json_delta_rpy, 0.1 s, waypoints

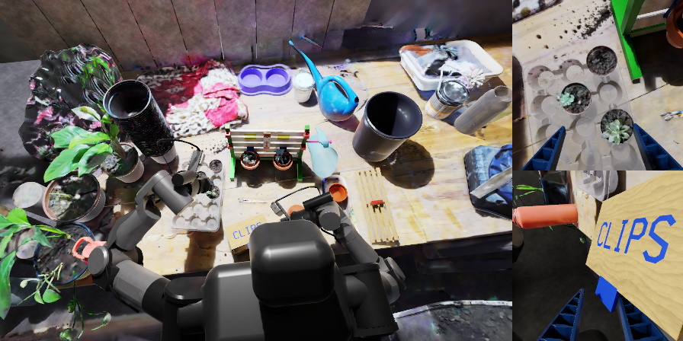R 181 34 108, -18 90 -40, 1 -41 -91, 35. L 421 211 148, 48 -16 -87, -32 -95 0, 68. Camera 19 30 1137, 39 -2 -92, -9 -100 -2

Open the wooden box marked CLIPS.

{"right": {"position": {"x": 47.9, "y": 13.0, "z": 53.1}, "rotation": {"roll": -3.6, "pitch": 1.9, "yaw": -0.2}, "grip": 0.34}, "left": {"position": {"x": -0.1, "y": -0.7, "z": 0.3}, "rotation": {"roll": -0.1, "pitch": -0.3, "yaw": -0.3}}}
